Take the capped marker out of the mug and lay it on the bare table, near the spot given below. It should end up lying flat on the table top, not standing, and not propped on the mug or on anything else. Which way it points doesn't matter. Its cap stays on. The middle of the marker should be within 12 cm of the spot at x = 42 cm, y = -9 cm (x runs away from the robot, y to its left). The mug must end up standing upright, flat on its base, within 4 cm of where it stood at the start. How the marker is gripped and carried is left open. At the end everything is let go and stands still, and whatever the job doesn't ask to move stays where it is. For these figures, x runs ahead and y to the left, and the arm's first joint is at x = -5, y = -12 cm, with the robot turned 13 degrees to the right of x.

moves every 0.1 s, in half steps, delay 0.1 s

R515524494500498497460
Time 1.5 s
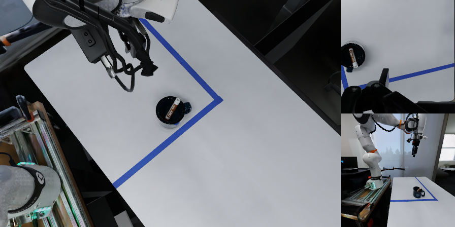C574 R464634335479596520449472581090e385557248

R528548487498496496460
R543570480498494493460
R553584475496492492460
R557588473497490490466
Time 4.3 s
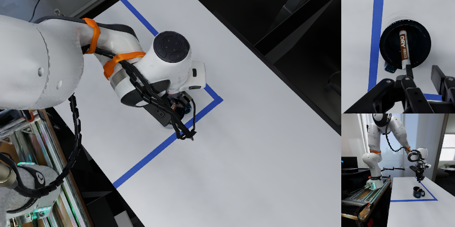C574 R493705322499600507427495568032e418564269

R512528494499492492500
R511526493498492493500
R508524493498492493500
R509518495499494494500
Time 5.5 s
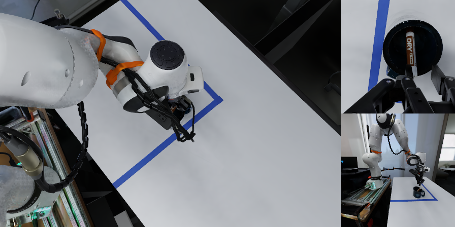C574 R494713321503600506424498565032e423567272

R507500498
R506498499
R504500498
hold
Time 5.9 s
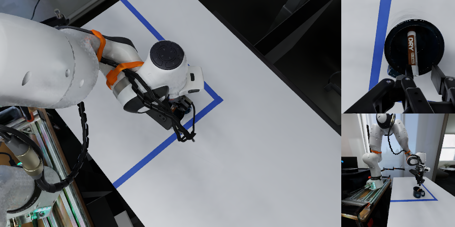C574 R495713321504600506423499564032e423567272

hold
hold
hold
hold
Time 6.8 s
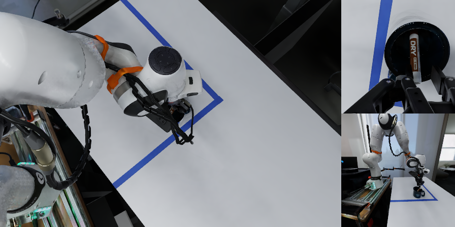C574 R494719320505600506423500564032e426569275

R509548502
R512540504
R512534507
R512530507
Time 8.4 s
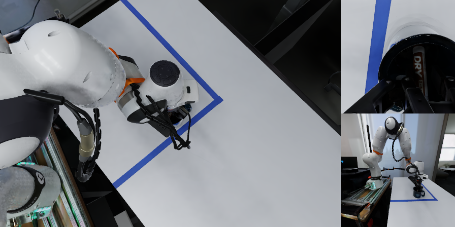C574 R494733320505600505423501564032e435577281

R505502504
hold
R498502503
R496500502
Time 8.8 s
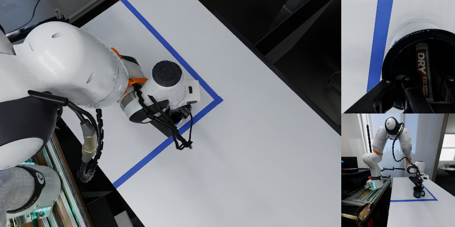C574 R496734320505600505423501564032e436578281

R494498501
R496498499
R496498499
hold
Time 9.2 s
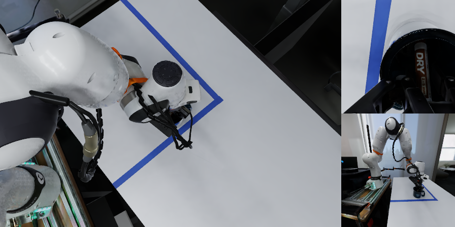C574 R495734321505600506423500564032e436578281

hold
hold
hold
R500496500500500500468
R500496500500500500468
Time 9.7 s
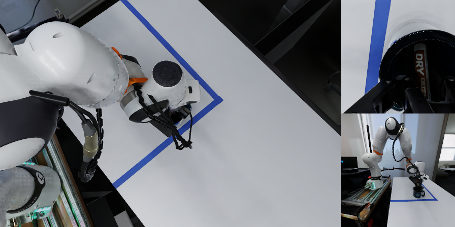C574 R495734321504600506423500564031e436578281

R500496500500500500470
R500496500500500500481
R500498500500500500483
R500498500500500500483
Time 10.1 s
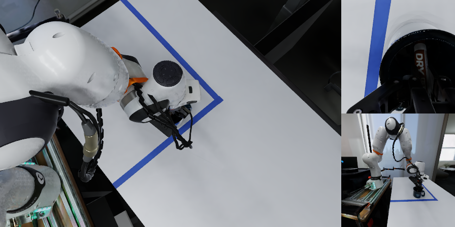C574 R495734321504600506423500564017e435578281

R500498500500500500483
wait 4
R500488500
R502478501
R505452507
R509428512
R513406523499500502490
R517390531495500503490
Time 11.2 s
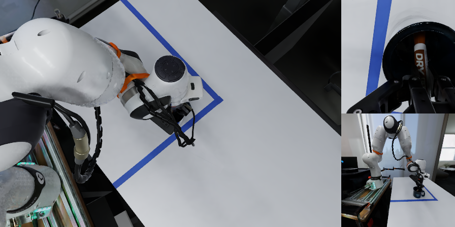C574 R496728322504600506423499564017e432575279

R514388537488500509490
R512392540479500514490
R512430527483502509490
R514466511486504502490
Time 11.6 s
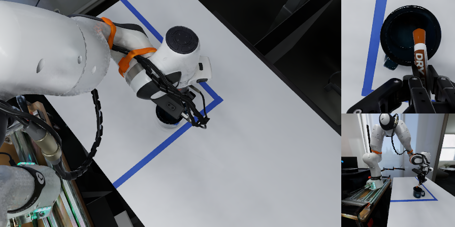C574 R497710328497600502422497562017e425569276

R514500495490504497490
R513514487490504497490
R511516489492504497490
R512516491492504497490
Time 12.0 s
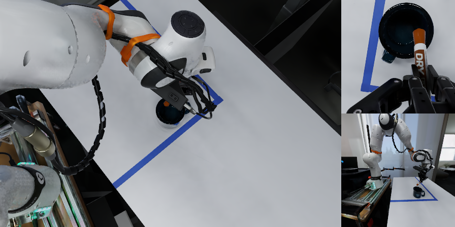C574 R497706329495600499422497562017e424568276

R511514496495504496490
R510510500
R508506503
R508502503
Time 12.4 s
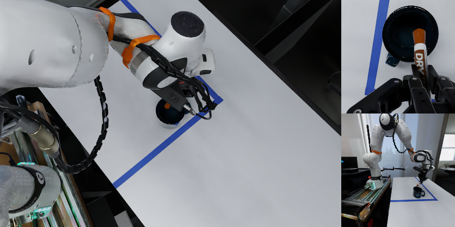C574 R498708328496600496423499564017e425569276

R505500504
R503498502
hold
hold
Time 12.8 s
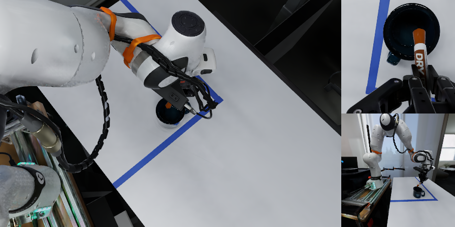C574 R499708328497600496423500564017e425569277

hold
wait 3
R477498510492494504490
R456494521485488506490
R430494534476482512490
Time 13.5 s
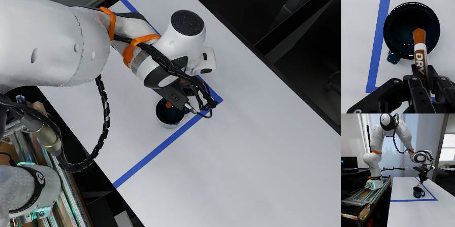C574 R498708329497600495422501563017e425569277

R417492544470478515490
R432492541473482515490
R436502539470480515490
R439514536465478516490
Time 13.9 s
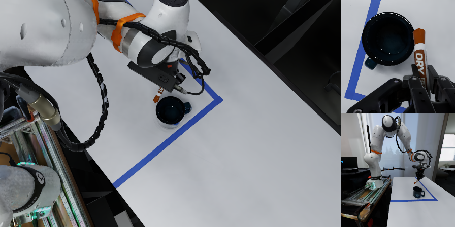C574 R486708335493598483416503554017e423570282

R440530534461476518490
R439542539460474519490
R448558538458472521490
R456570534457472520490
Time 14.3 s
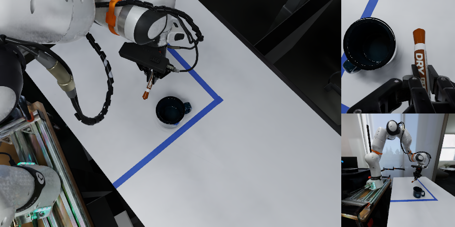C574 R476711339489593464409505541017e424575290

R468582528457472520490
R473590525458474521490
R485572519469480517490
R492574517472482516490
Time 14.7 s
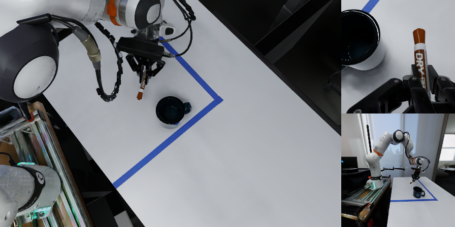C574 R469722342489583445404505528017e427588303

R497572513475482516490
R497568513475482516490
R496566512482486514490
R496560512489492511490
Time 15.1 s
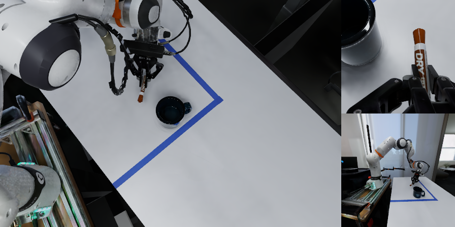C574 R468734343490575435402504519017e430601311

R498548509493496509490
R501534506497498508490
R502522504497498508490
R502516504498498506490
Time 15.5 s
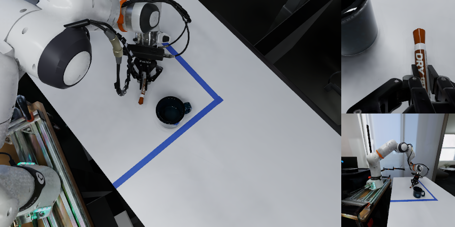C574 R467742344490573433402503518017e431609315

R500514503498498506490
R500516503498498506490
R499516502498498506490
R500516503498498506490
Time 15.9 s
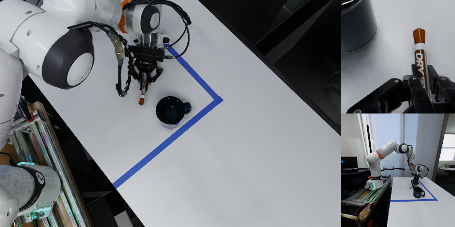C574 R468745344490573432402503518017e432612316

R500512503498498506490
R500510503498498506490
R500504503499498504490
R500502500499498504490
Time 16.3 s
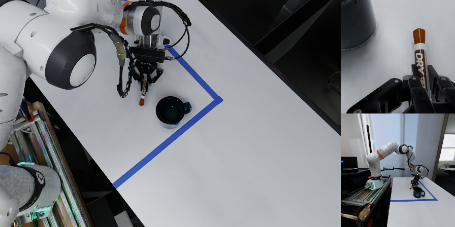C574 R468747344490573432402502518017e432614316

R500498500499498504490
R499498502499498504490
R499498502501498506532
R499498502501498506532
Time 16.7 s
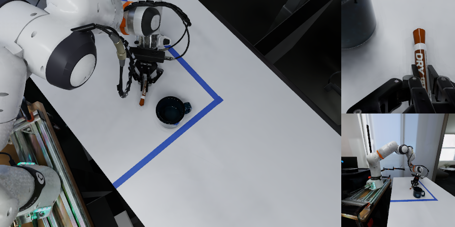C574 R468747344490573432402502518017e432614316

R499496502499498504532
R499496502499498504523
R500478510499500504513
R501460518
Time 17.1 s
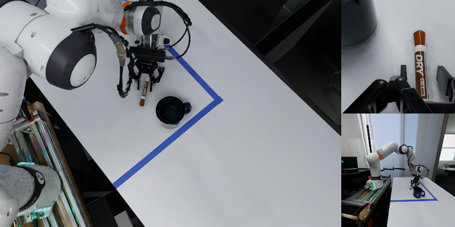C574 R468747345490573432401501516048e432614316

R501428528
R497404533
R495382529
R490370523
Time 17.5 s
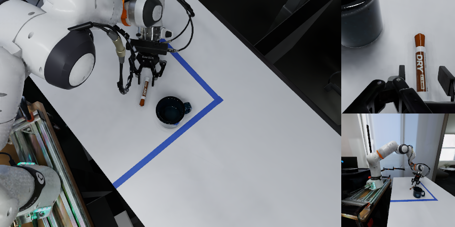C574 R470739348490572431401501516050e431612316

R487402513
R485440503
R481474495
R479492491
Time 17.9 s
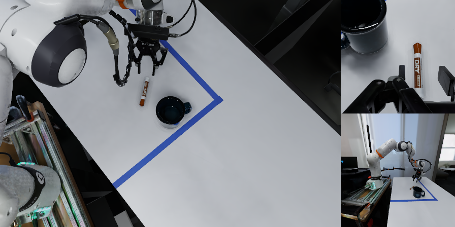C574 R471725352491572432401502515050e430606314

R477498490
R479496491
R482494494
R488492496
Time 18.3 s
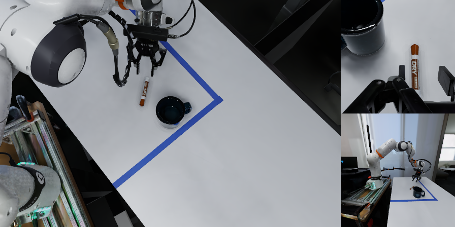C574 R470726351489572431401500516050e430605314

R494490498
R498492499
R500496500
hold
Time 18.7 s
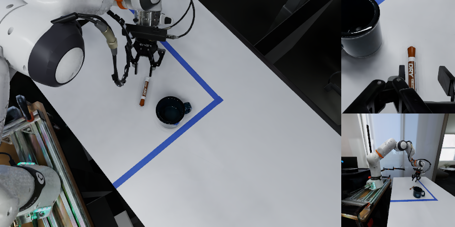C574 R468724351488572432401500517050e429604314

hold
R502506501
R503504502
R503504502
R502504504
R502504504
R503504502
R503504502
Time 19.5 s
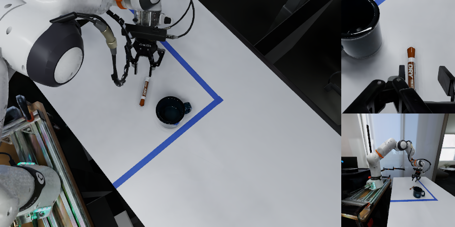C574 R468724350488572432401500517050e429604313

hold
hold
hold
hold
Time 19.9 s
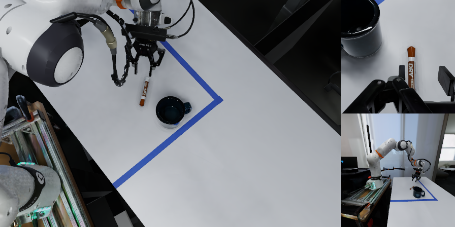C574 R468724351488572432401500517050e429604313

hold
hold
hold
hold
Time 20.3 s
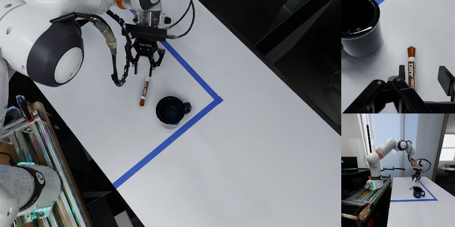C574 R469724351488572432401500517050e429604313

hold
hold
hold
hold
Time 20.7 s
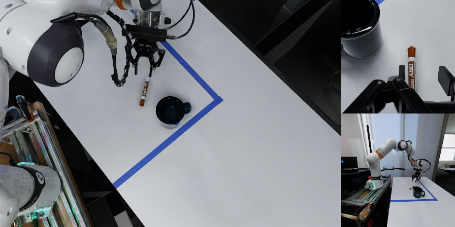C574 R468725350488572432401500517050e429604314

done
